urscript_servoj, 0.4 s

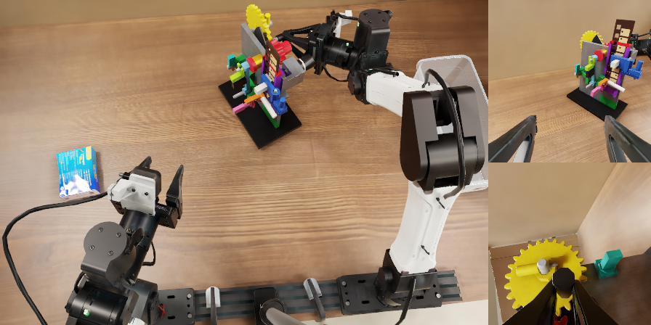R joints 2 121 74 31 -54 83, 527 -89 179, 53 83 -16, -18 -7 -98, 15. L joints -20 8 18 -17 0 0, 217 170 243, 93 -34 -14, -34 -94 0, 57. Camera -41 47 891, 37 -2 -93, -8 -100 -1
servoj([0.0379, 2.1131, 1.2971, 0.5378, -0.9450, 1.4458]) # right
rq_move(215) # right
servoj([-0.3487, 0.1436, 0.3091, -0.2993, -0.0071, 0.0030]) # left
rq_move(103) # left

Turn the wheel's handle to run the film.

servoj([0.0346, 2.0688, 1.2420, 0.5358, -1.0801, 1.4594]) # right
rq_move(225) # right
rq_move(100) # left
